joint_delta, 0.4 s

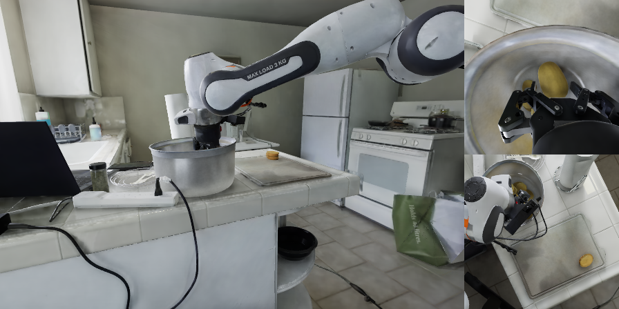R joints 17 50 4 -58 -20 111 -59, 766 205 35, 14 -22 -97, -98 8 -16, 87. Camera 219 692 243, 67 -71 -21, -73 -68 -3

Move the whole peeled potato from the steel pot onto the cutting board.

R510532496556498471497501
